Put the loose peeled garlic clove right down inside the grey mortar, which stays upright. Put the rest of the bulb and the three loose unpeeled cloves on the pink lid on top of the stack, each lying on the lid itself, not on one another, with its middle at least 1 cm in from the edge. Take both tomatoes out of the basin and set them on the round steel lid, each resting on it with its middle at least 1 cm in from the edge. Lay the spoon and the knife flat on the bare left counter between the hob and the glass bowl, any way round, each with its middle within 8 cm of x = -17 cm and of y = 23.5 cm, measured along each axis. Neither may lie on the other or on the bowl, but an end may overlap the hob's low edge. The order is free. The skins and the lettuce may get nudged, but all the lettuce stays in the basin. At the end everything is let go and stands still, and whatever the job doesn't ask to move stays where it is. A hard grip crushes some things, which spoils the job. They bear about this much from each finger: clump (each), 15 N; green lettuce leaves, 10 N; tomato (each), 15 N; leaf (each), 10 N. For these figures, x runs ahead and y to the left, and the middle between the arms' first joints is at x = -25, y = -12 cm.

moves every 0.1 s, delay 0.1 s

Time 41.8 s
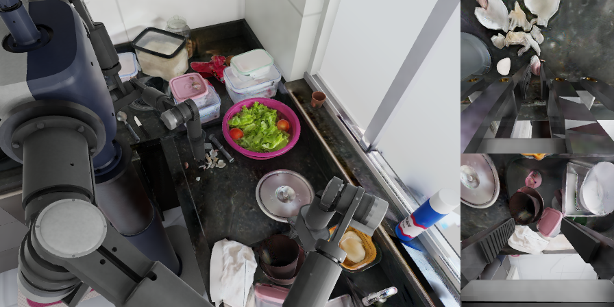C555 R547714321501600500532500405073e515648249 L472765420500600500535500406015e411705468

L499500500500500500494
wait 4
L500487500500500500506
L500474500
L502456501500501501500
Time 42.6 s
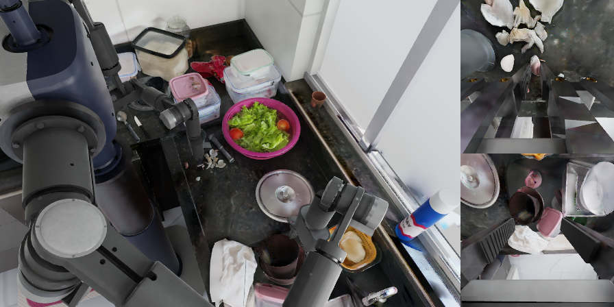C555 R547714321501600500532500405073e515648249 L470762421499600501535501406015e412705467

L503443503499502501500e519489481
L505439511498505504500e527485486
L503441518497507508500
L507442527498510510500
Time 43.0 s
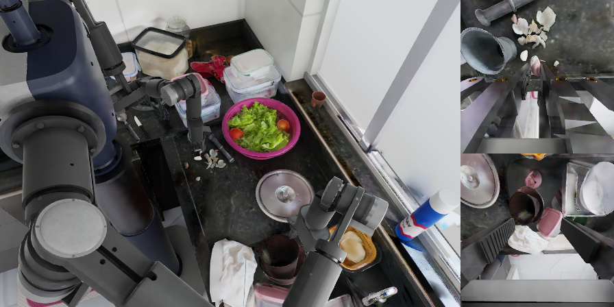C555 R547714321501600500532500405073e515648249 L469740425492600500529503404015e421700463

L505444533498512512500
L505445536497511512500e544466517
L505447537497510512500e541465523
L501454546497509511500
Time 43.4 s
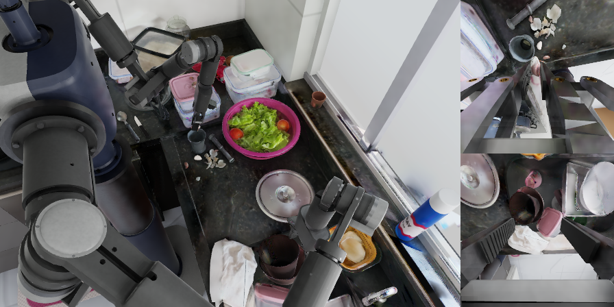C555 R547714321501600500532500405073e515648249 L469717438472596498510501401015e437688466

L497460551497507510500
L490474555497504509500
L486485558497501508500e502492556
L484497556497499506500e493498563
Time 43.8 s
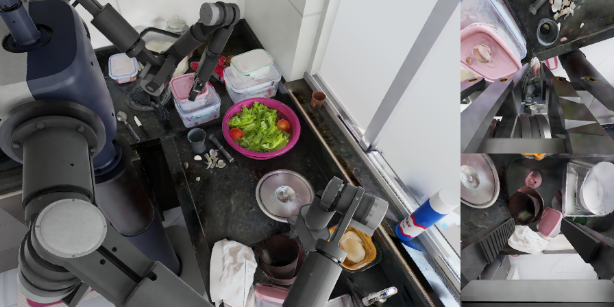C555 R547714321501600500532500405073e515648249 L465703459457590497500497400015e444681476

L483504557498499505500
L488516537499498503500
L493524518e482505537
L493523509e485501534
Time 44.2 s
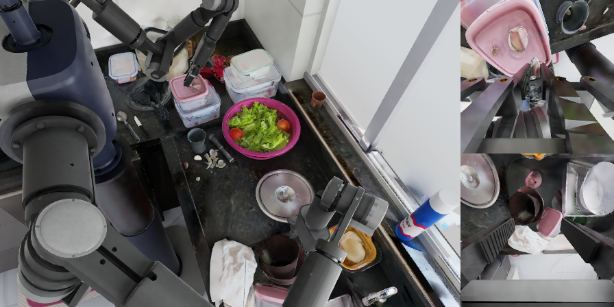C555 R547714321501600500532500405073e515648249 L460707476452587493501493400015e439681496

L495520508
L497511505
L498503502e499498507
Le501497505
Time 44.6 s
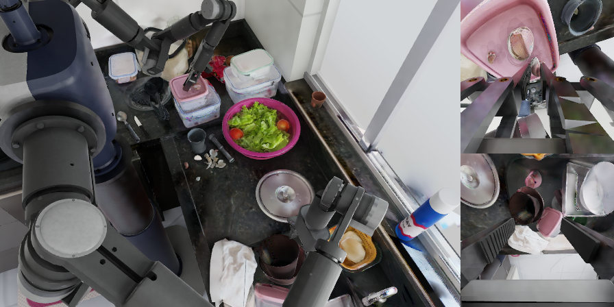C555 R547714321501600500532500405073e515648249 L458713479452587494502494400015e435682504

L500500502
hold
hold
L501500500500500500514
